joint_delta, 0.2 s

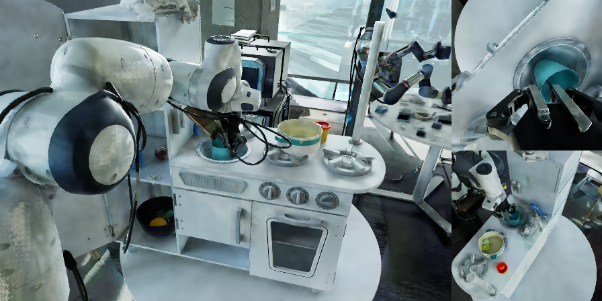R joints 21 6 -23 -103 4 124 29, 655 -4 7, 23 3 -97, 53 83 15, 25. Camera -126 -337 486, 80 36 -49, 41 -91 0

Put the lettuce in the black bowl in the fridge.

R500493500496500498500499
